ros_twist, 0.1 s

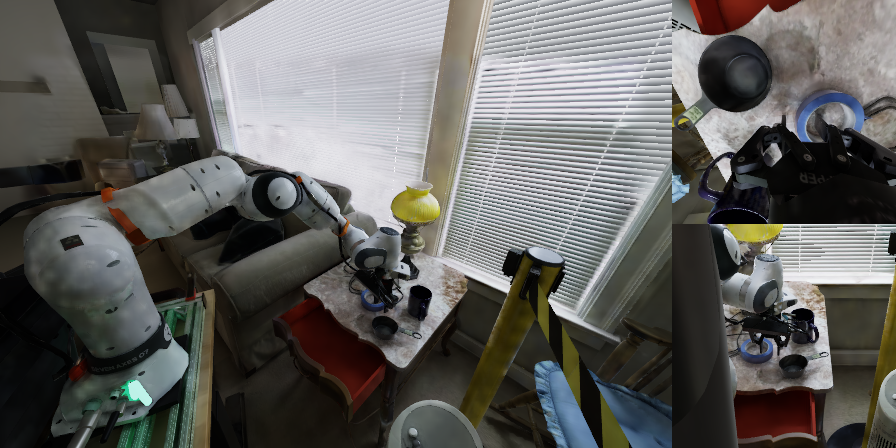R 696 119 18, 0 0 -100, -17 99 0, 55. Camera 254 -460 744, 35 82 -45, 92 -39 0

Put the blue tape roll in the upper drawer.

twist: {linear: {x: 0.000, y: 0.000, z: 0.000}, angular: {x: 0.00, y: 0.00, z: 0.00}}
gripper: {position: 0.055}
